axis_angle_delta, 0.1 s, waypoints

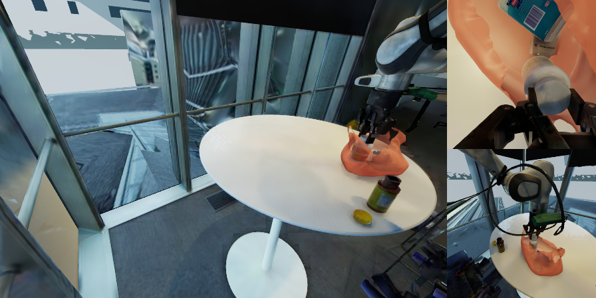R 524 -172 127, -1 0 -100, -84 54 0, 39. Camera 303 562 392, 74 -47 -49, -53 -85 2

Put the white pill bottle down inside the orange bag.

position: 0.6 -0.1 -0.8; rotation: -0.56 -0.82 0.13 0.5; gripper: 0.0
